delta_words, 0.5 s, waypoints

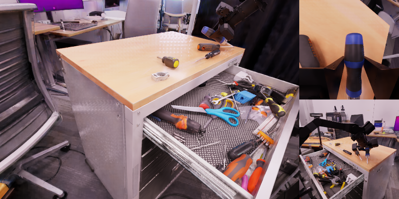R 304 144 777, -54 73 42, 25 -34 91, 32. Camera 200, 3 57 82, 100 -6 0

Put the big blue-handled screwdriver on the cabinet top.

R right 1 down 27 tipaway 0 open 20
